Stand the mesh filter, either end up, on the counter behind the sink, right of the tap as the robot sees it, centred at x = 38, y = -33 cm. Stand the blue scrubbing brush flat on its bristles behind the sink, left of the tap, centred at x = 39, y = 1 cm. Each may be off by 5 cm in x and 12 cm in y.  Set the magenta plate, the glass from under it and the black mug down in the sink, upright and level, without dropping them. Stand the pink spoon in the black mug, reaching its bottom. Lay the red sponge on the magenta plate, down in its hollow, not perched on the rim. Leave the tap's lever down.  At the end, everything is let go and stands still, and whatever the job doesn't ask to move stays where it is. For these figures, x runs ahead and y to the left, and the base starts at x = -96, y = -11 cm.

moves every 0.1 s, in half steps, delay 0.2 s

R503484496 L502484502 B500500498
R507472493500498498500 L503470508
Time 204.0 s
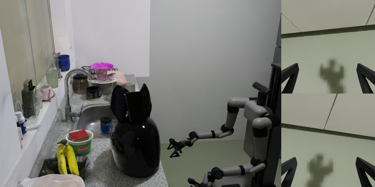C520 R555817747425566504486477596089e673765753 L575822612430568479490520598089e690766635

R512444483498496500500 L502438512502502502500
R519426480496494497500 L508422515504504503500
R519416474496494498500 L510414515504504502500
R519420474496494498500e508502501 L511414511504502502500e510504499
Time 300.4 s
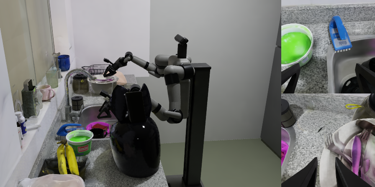C520 R422664790423561482477500597026e537655795 L436668611417555498497500600085e546675621

R506502537500506502500
R505502531500506500500
R502494522
R500492518502502502500
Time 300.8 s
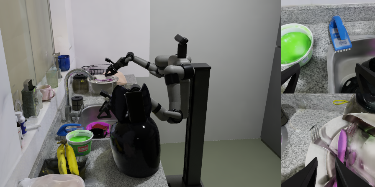C520 R424665799422561485482501598026e540655796 L436668611417555497497500600085e546675621

R500494516
R502498516502504502500
R502496516
R500494516
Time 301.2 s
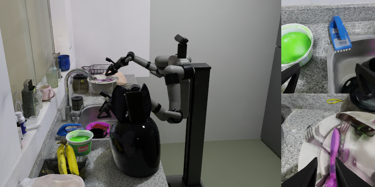C520 R424665802422560486483500599026e540655796 L436668611417555497497500600085e546675621

R500496518500504502500
R501496512
R499494506
R498494502
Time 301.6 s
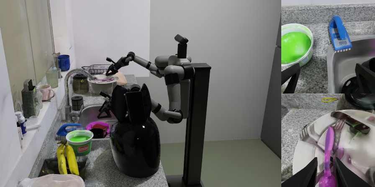C520 R425665805421560488485501599026e541655796 L436668611417555497497500600085e546675621

R498494502
R498494500
R498494500
R500494500
R500496500
R500496500
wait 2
R496508498501502494500
R490520497501506488500
R484536498502510482500
R482542502504512478500
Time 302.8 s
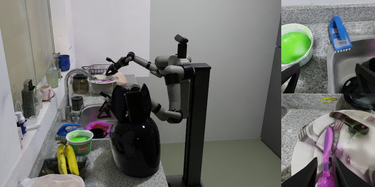C520 R424666805422561489486501599026e540654796 L436668611417555498497500600085e546675621

R484540502503508486500
R486530503501504494500
R491522507
R494518503
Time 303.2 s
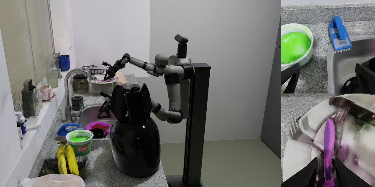C520 R421675804429570493491501600026e534652795 L436668611417555497497500600085e546675621

R500514502
R502512500
R504512500500502498473
R504512500500502498473
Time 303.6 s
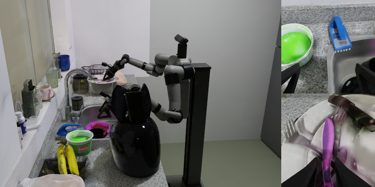C520 R419675804428569494492500600026e533652794 L436668611417555497497500600085e546675621

R504512498500500498485
R504512498500500498485
R504512498500500496485
R504510498
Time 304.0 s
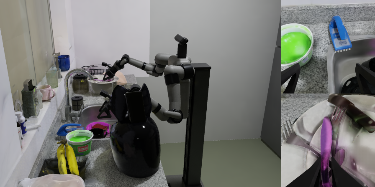C520 R419675805428569495492500600015e533652794 L436668611417555497497500600085e546675621

R504508498
R504502496
R502494496
R501474494
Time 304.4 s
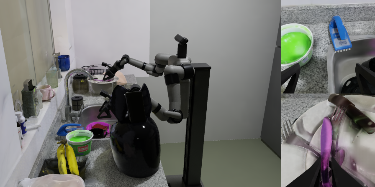C520 R419676805428569495492499600015e533652794 L436668611417555497497500600085e546675621

R497456494
R488436479500494500490
R479422466500490502490
R477414451500486502490
